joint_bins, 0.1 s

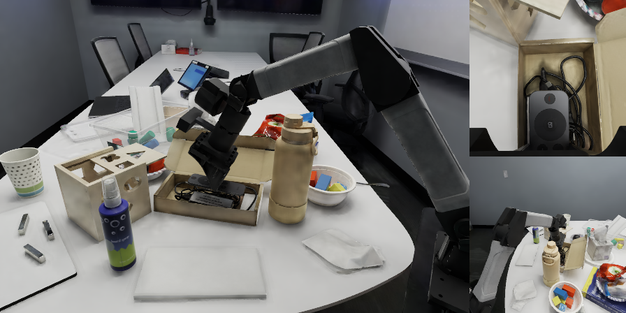R joints 6 129 104 -40 -8 -15, 495 64 84, 41 18 -90, 39 -92 -1, 45. Camera 111 554 458, 51 -74 -44, -82 -58 3

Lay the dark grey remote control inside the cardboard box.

128 128 128 129 128 128 119
